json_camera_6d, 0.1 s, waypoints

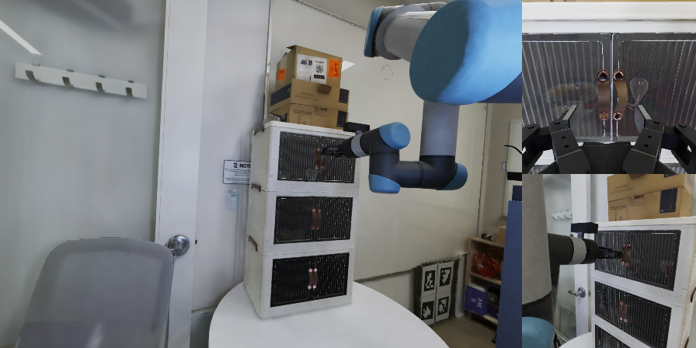R 279 -78 839, -31 10 95, 95 5 31, 63. Camera 628, 6 -100 -3
{"arm": {"position": [0.279, -0.078, 0.839], "rotation": [0.017, -0.994, 0.108, 0.950, 0.050, 0.309], "gripper": 0.063}}

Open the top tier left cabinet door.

{"arm": {"position": [0.275, -0.067, 0.867], "rotation": [0.016, -0.994, 0.110, 0.950, 0.049, 0.309], "gripper": 0.063}}
